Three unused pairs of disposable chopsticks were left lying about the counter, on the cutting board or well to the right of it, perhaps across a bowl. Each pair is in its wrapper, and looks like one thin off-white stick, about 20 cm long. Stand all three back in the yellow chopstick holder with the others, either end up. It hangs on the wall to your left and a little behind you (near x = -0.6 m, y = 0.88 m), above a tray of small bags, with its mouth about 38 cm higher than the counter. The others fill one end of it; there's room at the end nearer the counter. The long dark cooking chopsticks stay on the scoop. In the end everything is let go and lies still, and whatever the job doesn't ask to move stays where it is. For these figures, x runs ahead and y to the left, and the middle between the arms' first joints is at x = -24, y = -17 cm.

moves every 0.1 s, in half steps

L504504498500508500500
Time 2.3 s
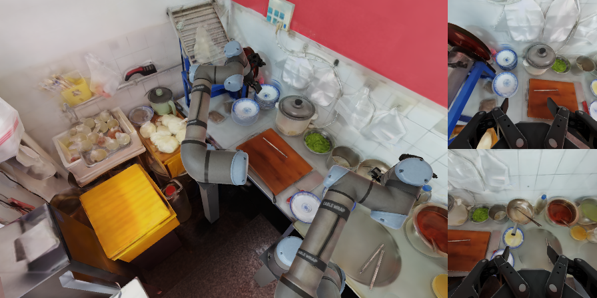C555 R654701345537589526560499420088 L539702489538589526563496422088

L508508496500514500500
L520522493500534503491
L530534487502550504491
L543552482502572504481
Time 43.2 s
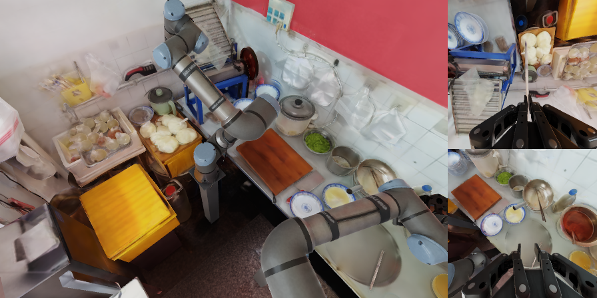C555 R665717313507593535597501477033 L433663505475585545414502448006

R525622294499550494491 L259458524528490529494
R508636303500550497492 L258464519528490526494
R493648312501550498493 L256470515526492525494
R488670336500546500494 L257476510526492525494
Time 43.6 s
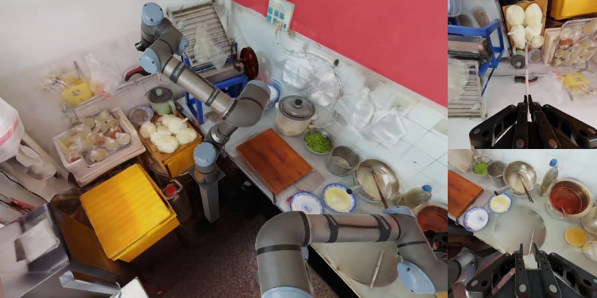C555 R667733289516593533590500457025 L404658508463576554416499445006

R488686356500542500494 L256482505526494522494
R492706391500534500500 L257488500524494521494
R496720419500528500500 L258492496524494521494
R502728454500520500500 L258496493523494520494
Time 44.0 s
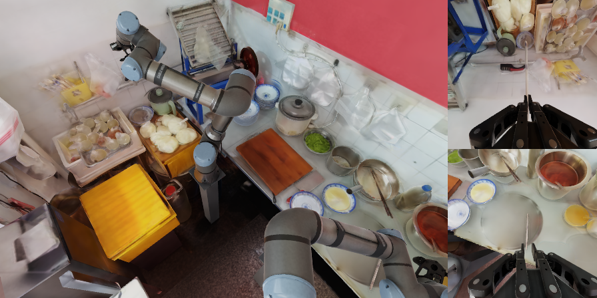C555 R667757274521593530583500444021 L375656508455566560418497443006

R506734479500514500500 L257496490523496520494
R508720499500508500500 L257496490523496520494
R510704510 L257498490523496520494
R508662513 L258500493524496518494
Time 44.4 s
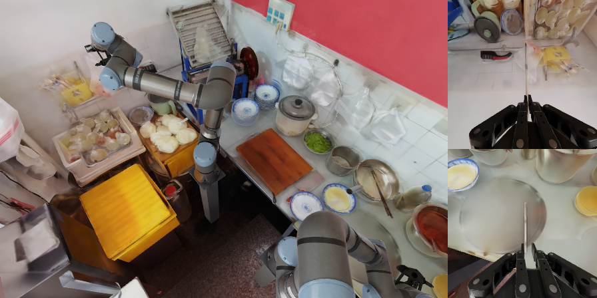C555 R668783273522593529580500440021 L346656507449556565420496441006

R505626514 L258502496524496518494
R502582511 L262514511521496516494
R500550507 L265524523519496514494
R499528504 L287538540514498511494
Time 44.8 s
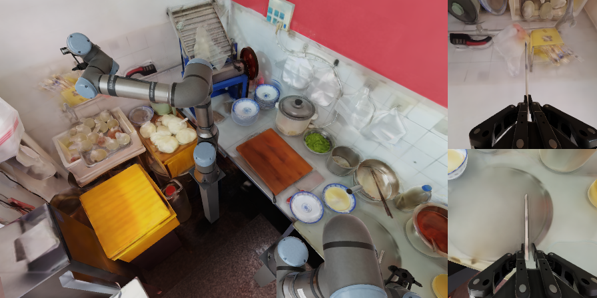C555 R669795274522593529580500440021 L317656508444547569421495439006

R499514502 L309546554511498508494
R499508502 L354546555506498505494
R499504502 L389542552
L430530537
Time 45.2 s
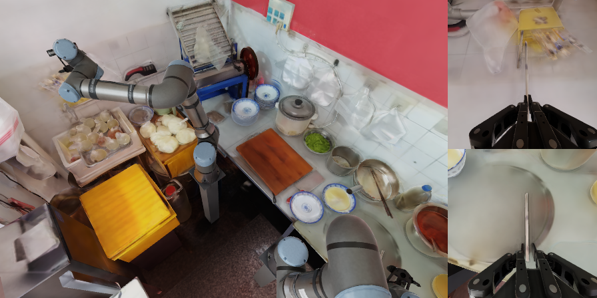C555 R669796274522593529580500440021 L298661514442543570422495438006

L459520524
L478512513
L488508509
L494506505
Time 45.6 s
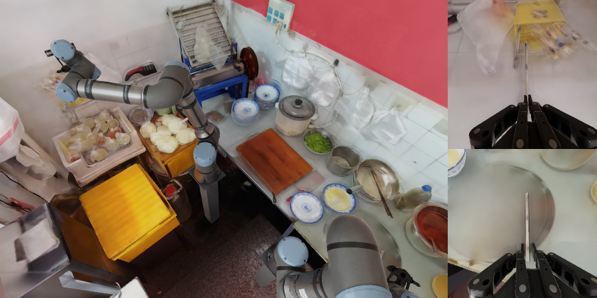C555 R669797274522593529580500440021 L294663516442542570422495438006

L498506503
L499504502
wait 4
L501514498
L501526496
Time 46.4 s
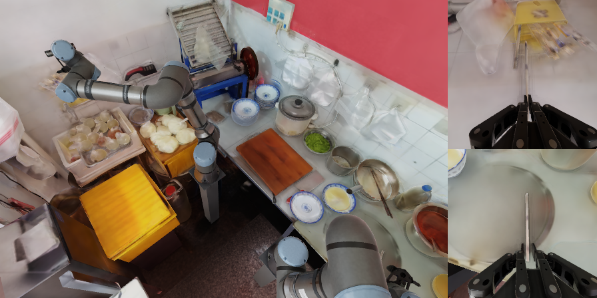C555 R669796274522593529580500440021 L294664517442543570422496438006

L500552493
L502574491
L503590490
L503600490
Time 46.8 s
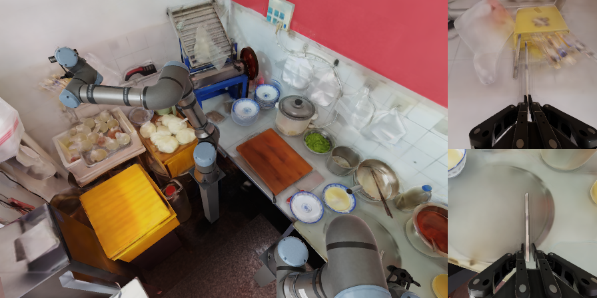C555 R669796274522593529580500440021 L294672516442543570422496438006

L503604490
L503604490
L503592490
L502580491
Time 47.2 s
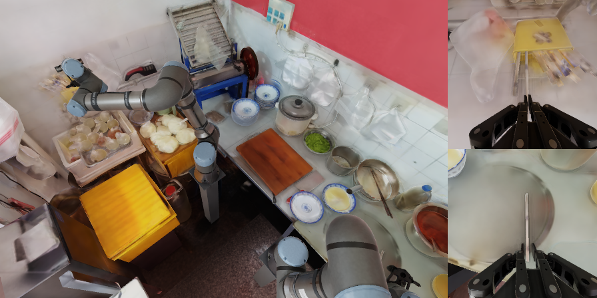C555 R669796274522593529580500440021 L294684515442543570422496438006

L500566493
L499554494
L501540496500500500514
L500526497500500500514
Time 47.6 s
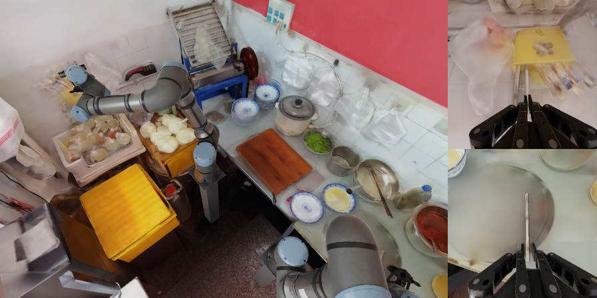C555 R669796274522593529580500440021 L294691514442543570422496438006

L500516497500500500514
L498508499500500500514
L498504499500500500506
hold
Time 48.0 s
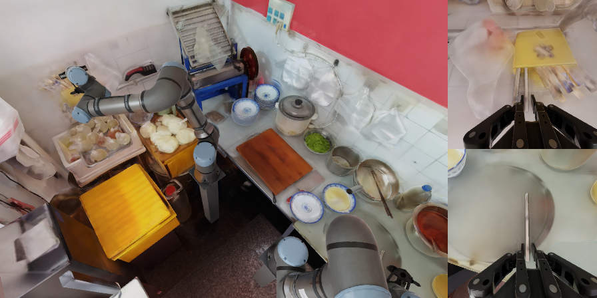C555 R669796274522593529580500440021 L294692514442543570422496438020

hold
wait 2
L508492489
L518484479
L542462451
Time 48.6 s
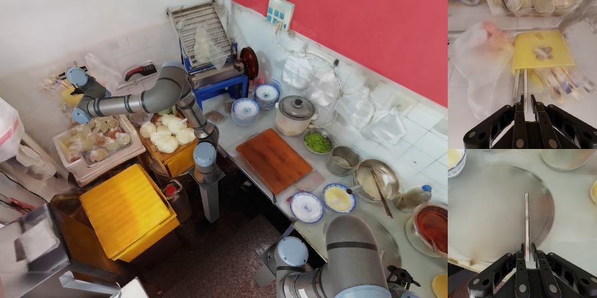C555 R669796274522593529580500440021 L295692513442543570422496438020

L564438428
L594414401
L619396382
L627392380
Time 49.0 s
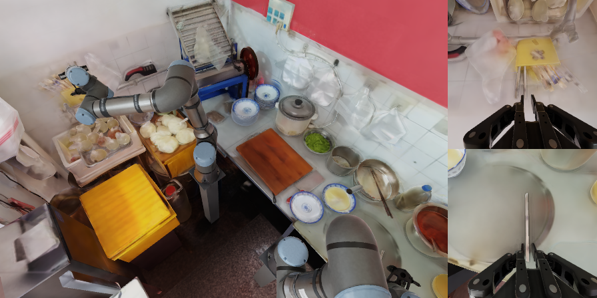C555 R669796274522593529580500440021 L304684502442543570422496438020

L631394386
L611412408
L590430430
L561454456
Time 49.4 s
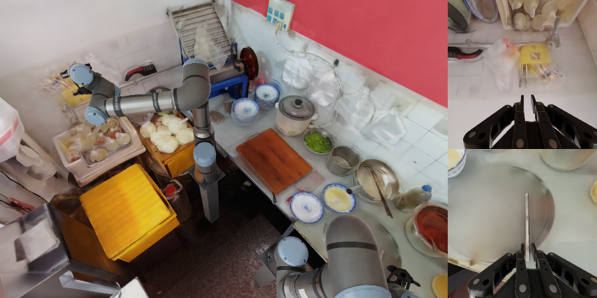C555 R669796274522593529580500440021 L318673490442543570422496438020

L538472473
L522484487
L512490494
L507494498
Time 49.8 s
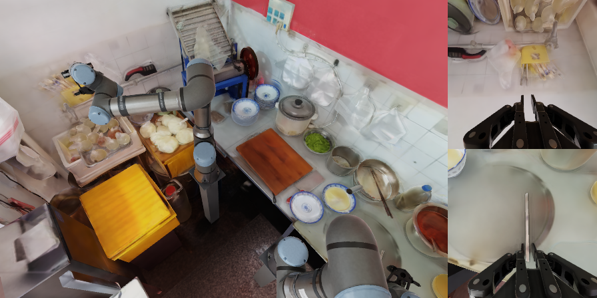C555 R669796274522593529580500440021 L321670488442543570422496438020

L506496499
L503496500
hold
hold
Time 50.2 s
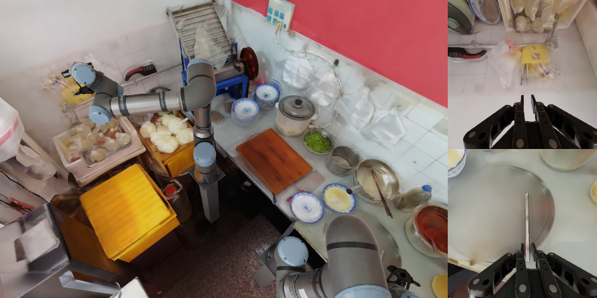C555 R669796275522593529580500440021 L321670488442542570422496438020

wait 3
R502502501
R502502504
R504502505
R505504506
R504504508500502500500
R505504506
R505504506
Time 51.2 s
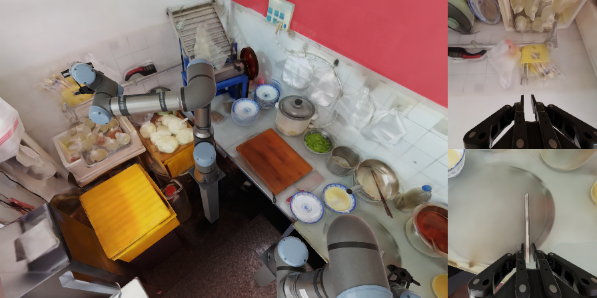C555 R670797275522593529580500440021 L321670488442542570422496438020

R505504506
R505504506
R504504508
R504504508500502500500
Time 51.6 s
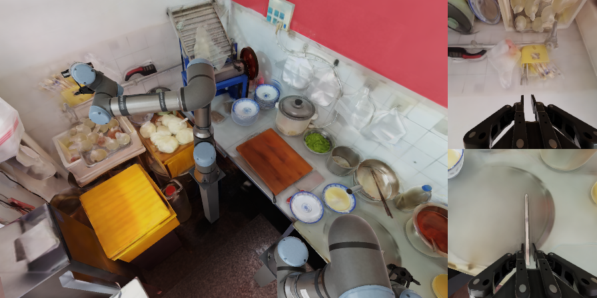C555 R670797276522593529579500439021 L321670488442542570422496438020

R504504508
R504504505
R502506504
R502506504
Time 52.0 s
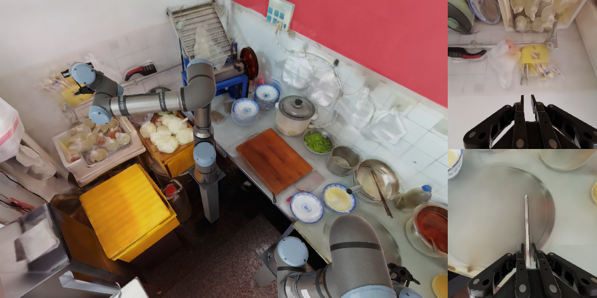C555 R670797277523593528579499439021 L321670488442542570422496438020

R500508503
R500508503
R500508500
R500508500
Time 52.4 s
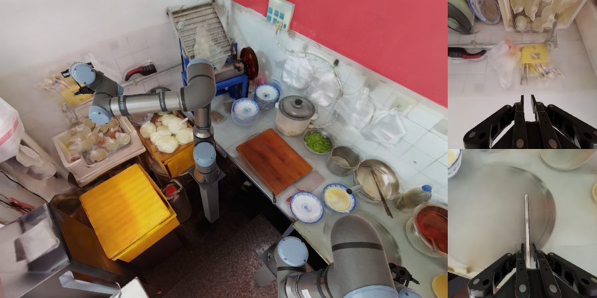C555 R671798277523593528579499439021 L321670488442542570422496438020

R500508500
R500508500
R500508500
R500506500
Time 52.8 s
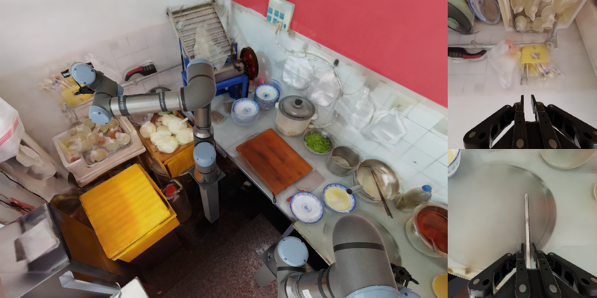C555 R671799277523593528579499439021 L321670488442542570422496438020

R500506500
R500506500
R500506500
R500506500
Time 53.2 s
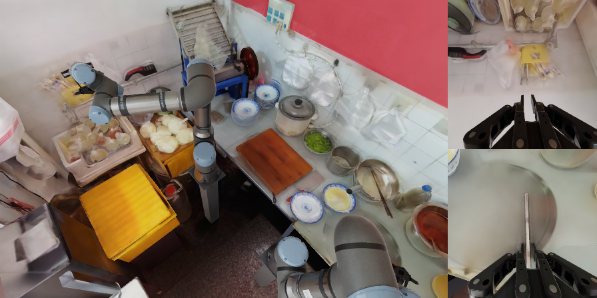C555 R671800277523593528579499439021 L321670488442542570422496438020

R500508500
R500506500
R500506500
R500506500
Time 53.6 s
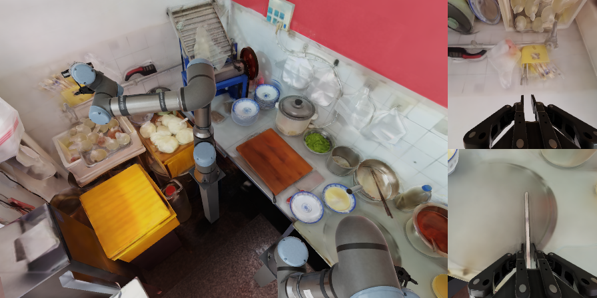C555 R671801277523593528579499439021 L321670488442543570422496438020

R500506500
R500506500
R500508500
R500500500
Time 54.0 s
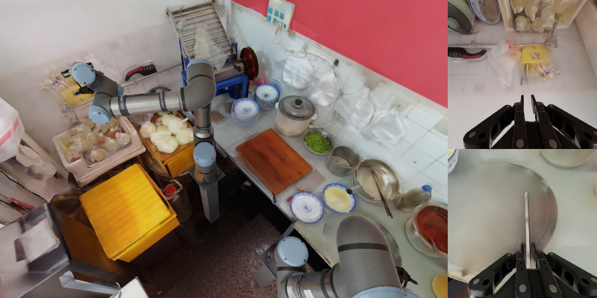C555 R671801277523593529579499439021 L321670488442543570422496438020

hold
R498498499
R497496500
hold
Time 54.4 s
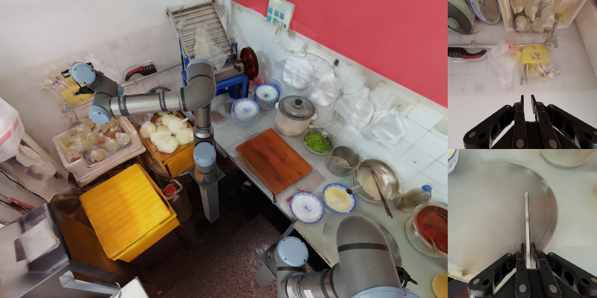C555 R671801277523593529579499439021 L321670488442543570422496438020

R500498500500500500480
R502500501500500500480
R503502500500500500480
hold
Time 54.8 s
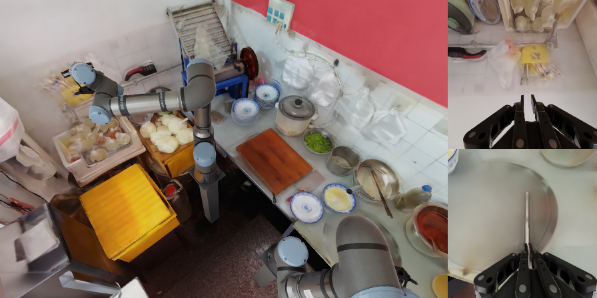C555 R670801277523593528579500439006 L321670488442543570422496438020

R503488500500500500495
R502474501
R500456500
R500442500
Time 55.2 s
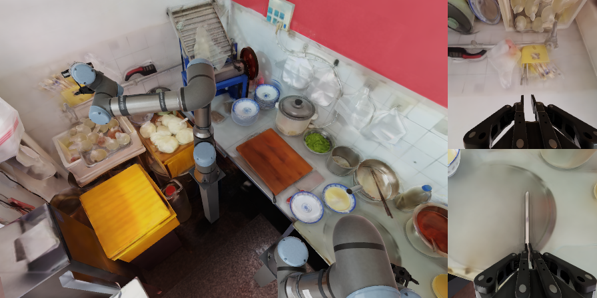C555 R671798277523593529579500439005 L321670488442543570422496438020

R500450500
R500464500
R502478501
R502488501
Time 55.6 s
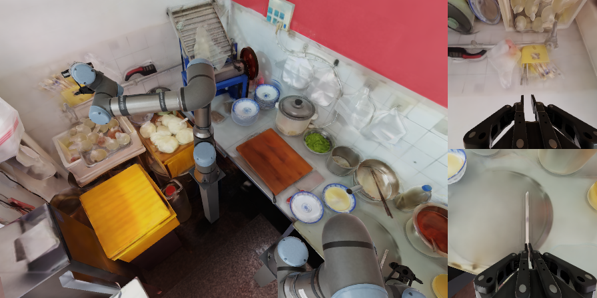C555 R670794277523593528579500439005 L321670488442543570422496438020

R502494501
hold
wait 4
R500486500 L516498502498502499500
R499470502 L532498507
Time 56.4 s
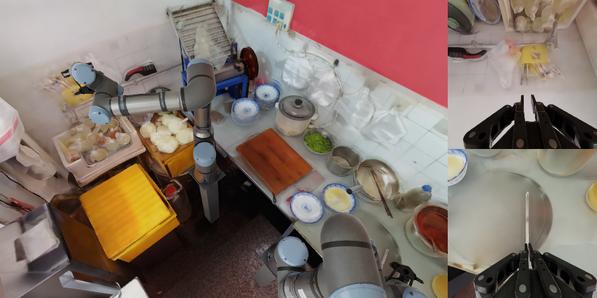C555 R671792277523593528579500439005 L322670488442543570422496438020

R495428504500498500496 L575494514492502494500
R494392505500496500496 L612490521487502490500
R490344510501492498496 L660486530482504487500
R486308515501490498496 L695482537480504483500
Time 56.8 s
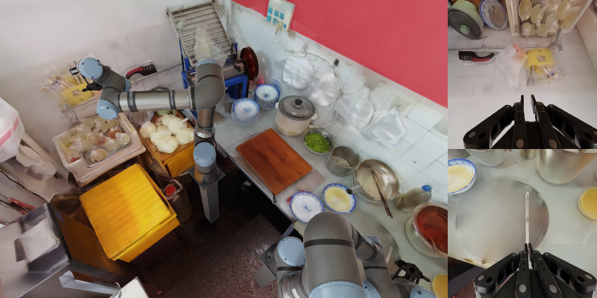C555 R670781277522593529580500440005 L334668490445547568421496439020

R482286531501488498496 L720480540477506480500
R476274545500486500496 L736480542476506479500
R468278573500482500496 L742480541474506478500
R461284596500478500496 L747480541474506478500
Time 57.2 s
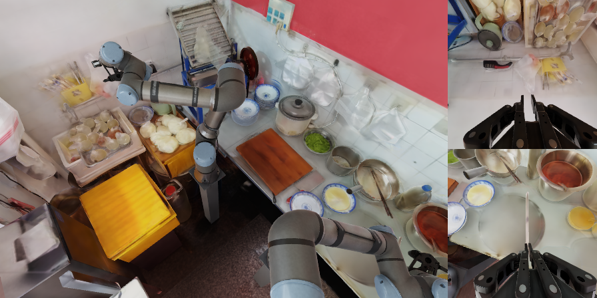C555 R668755283521593530583499444005 L361665495451558564419497441020

R451306628500472500496 L749484535471506478500
R446324652500468500496 L752484531471506478500
R439356677500464500496 L753490523471506476500
R435380696500462500496 L752494517471508476500
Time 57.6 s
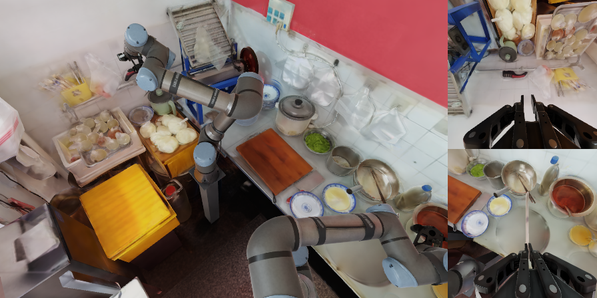C555 R663733300517593533590499455005 L391664500458570558417498444020

R431408711500460500496 L752500507469508474500
R430428720500460500496 L753506500468510473500
R425442724499458502496 L753512490466510472500
R419450724500458503496 L752518481466512469500
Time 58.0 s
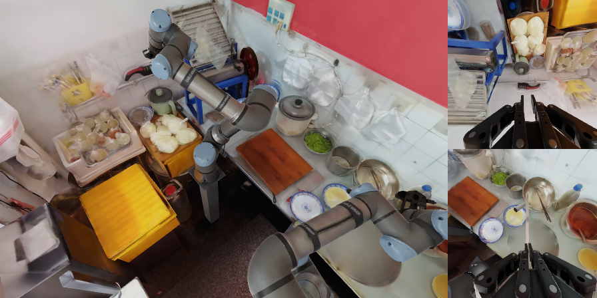C555 R655723326511593535596499471005 L421664501469581550415500447020

R407456723499458504496 L752524471466512469500
R400460720501460506496 L750530463464512468500
R388464716500460507496 L748536453464514468500
R379468712500460510496 L744542445462514467500
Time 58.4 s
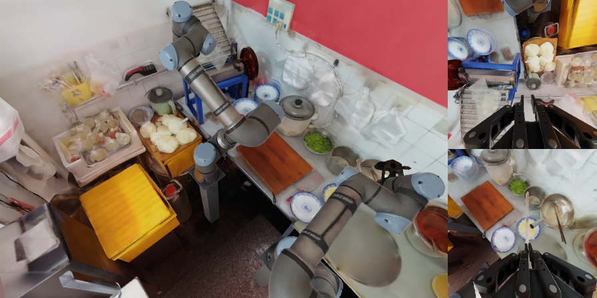C555 R644718353503593536599501488005 L452668497484591538413505451020

R368472706498462513496 L740548437464514465506
R359476702496462515496 L736554429462516464506
R347480693497462518496 L732560421460516463508
R338482686497464518496 L729564415460516463508
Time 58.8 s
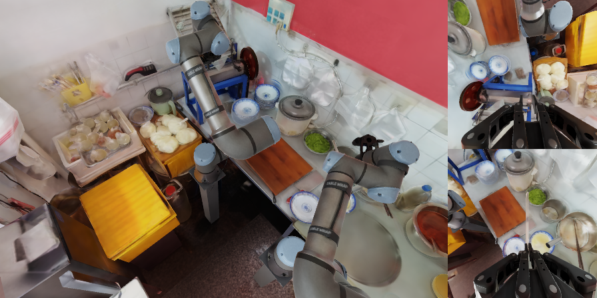C555 R628715378492593535600507504005 L480674490500597525411512456025

R328486679497464520496 L724570408460516463505
R320488673496466522496 L723576403459516462500
R315490666495466524496 L720580397460518460500
R310492663495468524496 L716582395460518460500
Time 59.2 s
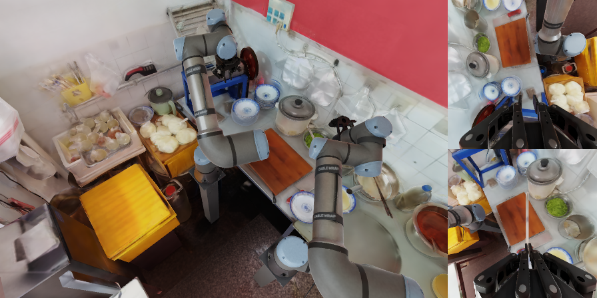C555 R607713399479592532597516518005 L507682479518598508411519460029

R307494657494468525496 L716584392460518460500
R306494655494468525496 L714584391460518460500
R319496644495470524496 L701578399460516463505
R332496634496472522496 L686574405464516465505
